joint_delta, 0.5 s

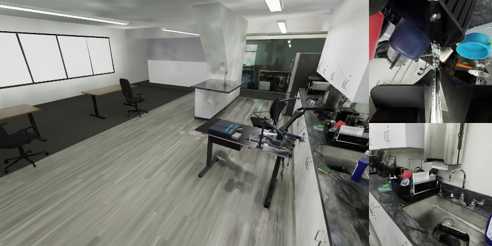R joints 45 130 124 -29 22 165, 488 399 362, 80 27 -53, -52 74 -42, 8. Camera -90 -2142 1143, -45 80 -40, 87 49 0

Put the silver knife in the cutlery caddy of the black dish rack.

R498516504493505506492
